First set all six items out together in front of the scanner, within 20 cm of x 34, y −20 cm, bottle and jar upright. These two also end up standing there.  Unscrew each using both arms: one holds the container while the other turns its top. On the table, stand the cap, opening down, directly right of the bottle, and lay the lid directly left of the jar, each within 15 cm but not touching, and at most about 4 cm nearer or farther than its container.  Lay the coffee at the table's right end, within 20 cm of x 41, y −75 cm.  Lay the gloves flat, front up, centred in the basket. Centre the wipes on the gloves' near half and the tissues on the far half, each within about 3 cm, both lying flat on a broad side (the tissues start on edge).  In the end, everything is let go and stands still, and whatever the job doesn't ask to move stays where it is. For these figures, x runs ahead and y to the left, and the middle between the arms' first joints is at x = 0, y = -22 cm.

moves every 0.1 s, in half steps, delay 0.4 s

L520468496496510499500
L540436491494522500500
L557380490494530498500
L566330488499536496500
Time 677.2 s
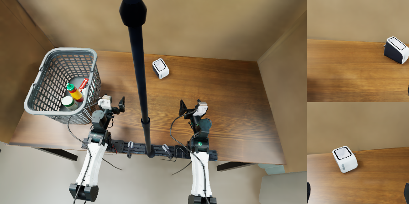C562 R558701365482495598596519519102 L455704369519507598598487482101

L549314498498526493494
L526312505497516491494
L482322518497496491491
L449332525497480489493
L408362529495460490491
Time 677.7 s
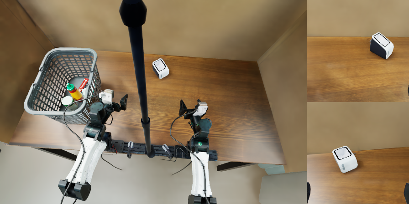C562 R558701365482495598596519519102 L462691369531518593595486471100

L385384529494450492494
L364416524491442495491
L353436519488438497494
L344460512486438498492
L341472509486438498494
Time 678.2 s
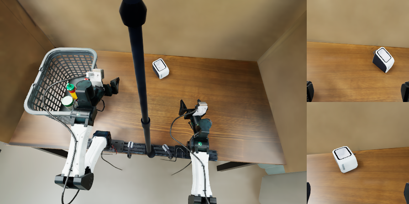C562 R558701365482495598596519519102 L453663375520528594597479486086

L343494504481442501493
L346506498479446502500
L353530496472452502500
L361542492469458505500
L386564491464472508500
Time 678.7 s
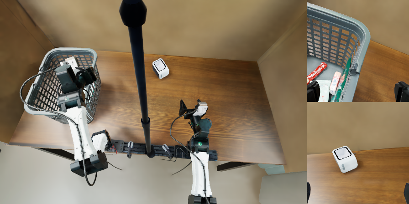C562 R558701365482495598596519519102 L422659382481544588592477531073

L407584489459484511500
L441582495465496513500
L465584498472502510500
L480554498483502509500
L487522496491502508500
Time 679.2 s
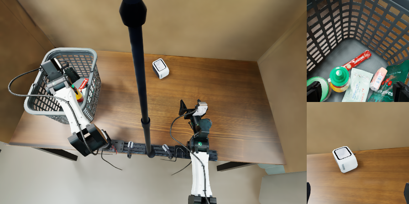C562 R558701365482495598596519519102 L394675385461566564578486561070

L490498499497500510500
L492492500500500508500
L492494500498500506500
L492492500
L494492500
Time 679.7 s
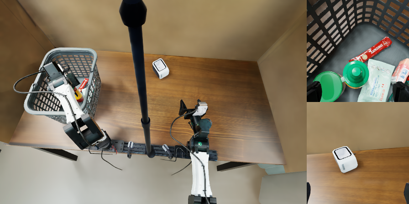C562 R558702365482495598596519519102 L389689385460574554578497563070

L496494501
L498494501
L497494503
L499494502
L499494502
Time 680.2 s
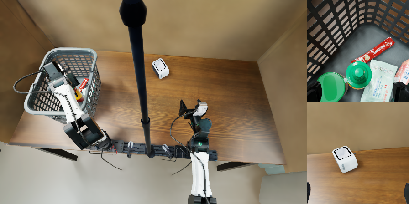C562 R558702365482495598596519519102 L388689384458574553578499563070

L499494502
L499494502
L499494502
L499494502
L498494501
L498494501
L499496502
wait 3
L498524508497502497500
L496550513492502493500
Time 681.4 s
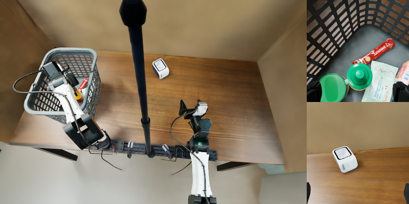C562 R558702365482495598596519519102 L388688385458573553578499563070

L493572517490502491500
L495586515488502490500
L500586506486502490500
L504584501486502490500
L504570499488502490500
L505562497490502493500
L508550494492502493500
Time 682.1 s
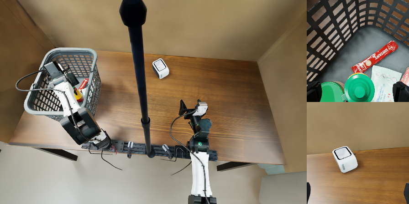C562 R558702365482495598596519519102 L385695389459575552578500563070

L512542489492502493500
L512534489493502494500
L512532489493502494500
L512532489493502494500
L512532489493502494500
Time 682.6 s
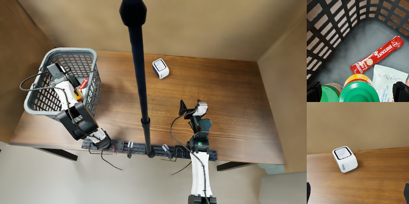C562 R558702365482495598596519519102 L384702391461577549578500563070

L511526493495502496500
L507516496
L502506499
hold
hold
hold
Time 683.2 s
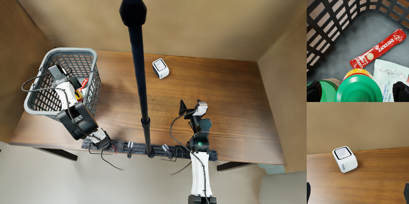C562 R558702365482495598596519519102 L385706390462580547578500562070

L500500500500500500460
L500500500500500500460
L500498500500500500481
L500500500500500500488
L500500500500500500488
L500500500500500500488
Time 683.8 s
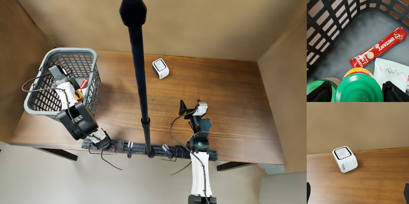C562 R558702365482495598596519519102 L385706389462580547578500562046

L498470506503500503490
L497440512507500504490
L496390520514500508490
L492342533523500515490
L506302537526504518490
L523286528526508518490
L535288515524510518490
L541292508526510518490
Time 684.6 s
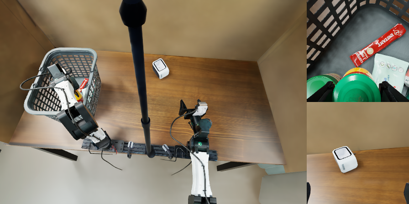C562 R558702365482495598596519519102 L386703389464581545579500562042

L549298504528512519490
L556304502530514519490
L565312498532518520490
L571316494536520521490
L584324491540526520490
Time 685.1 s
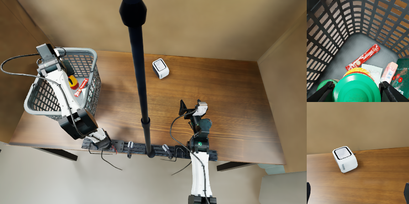C562 R558702365482495598596519519102 L393668391463575555583500555042

L595330488542530521490
L616354488542538514490
L632374491541544510490
L647432496525550499490
L652476499511554493490
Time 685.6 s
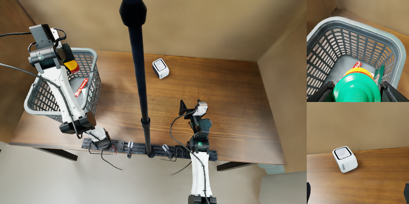C562 R558702365482495598596519519102 L409636390467561572591500542042

L638532505492550491490
L626566506482544490490
L602592507479534494490
L585600508480526496490
L568606503482520499490
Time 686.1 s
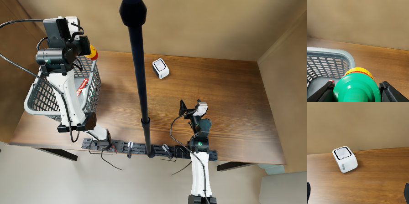C562 R558702365482495598596519519102 L440627392496554584600499505042

L558606502485516500490
L549608504492512500490
L543610504496510501490
L537612503498508501490
L535612502499508502490
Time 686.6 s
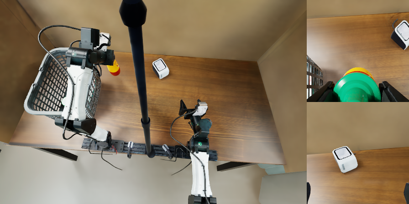C562 R558702365482495598596519519102 L457654397510572569599499487042

L529608500502504501490
L525606501502502501490
L513584498
L507566498506498500490
L502544499507498498490
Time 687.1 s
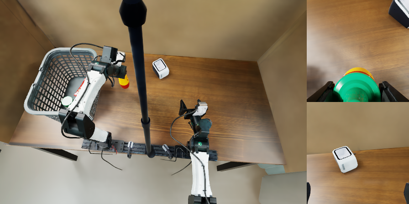C562 R558702365482495598596519519102 L467691400514579559597499477042

L502530501507498498490
L503514505509498497490
L502508507509498497490
L502496507507498498490
L501492502
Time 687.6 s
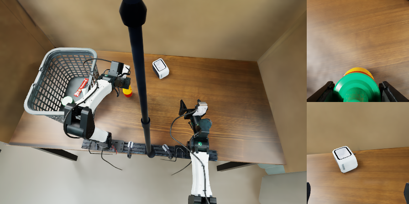C562 R558702365482495598596519519102 L468710399514581557597500476042

L502492501
L502492501
L502492501
L502492501
L502492501
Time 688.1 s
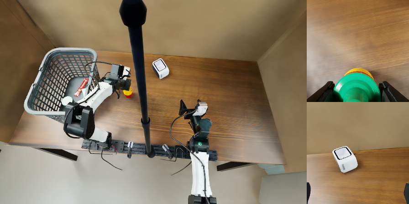C562 R558702365482495598596519519102 L469713399514579560597500476042

L502492501
L500492500
L500492500
L500492500
L502492501
L502492501
L501492502502500499530
L501492502502500499530
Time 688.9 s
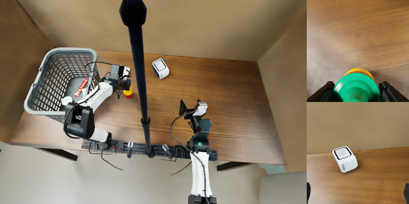C562 R558702365482495598596519519102 L469713399514579560597500477042

L500494500501500498519
L500504500
L500506500
L500506500
L500506500
L500506500
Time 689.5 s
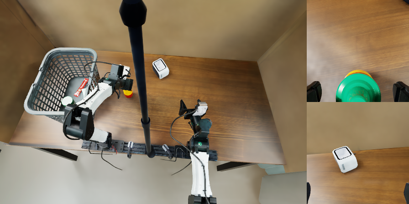C562 R558702365482495598596519519102 L469711400514577562597500477071

L500506500
L499506502
L499506502
L500504500
hold
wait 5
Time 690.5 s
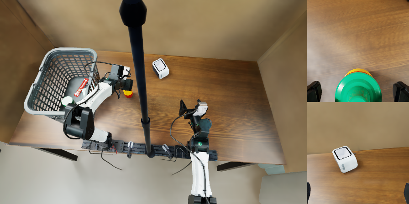C562 R558702365482495598596519519102 L469712399514578561597500477071

hold
L497462491
L494426477
L485374479516498494500
L477332485534496489500
L460318488541490487500
L439328488541484487500
L419348484537476488507
L406362479534470489507
L389378473530462490507
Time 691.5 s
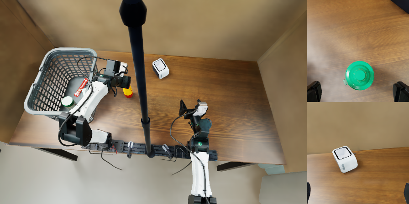C562 R558702365482495598596519519102 L466695395515576563598499479071

L377392470526456491500
L362424466518448489506
L354448463512444487505
L352484458505440485507
L354506457499440483505
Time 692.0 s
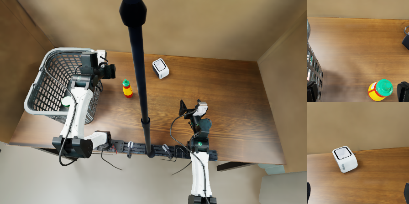C562 R558702365482495598596519519102 L446666393503559581600495500080

L361538455492444483506
L366558458489446482500
L380586456482454484500
L390614455474460482500
L407640454467470484500
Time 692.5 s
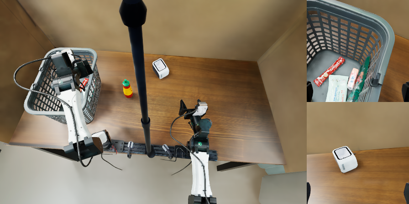C562 R558702365482495598596519519102 L413660387472557577590487542090

L420652453464476487500
L441658453459486490500
L454662451457494491500
L466646459464500496500
L476630468469502499500
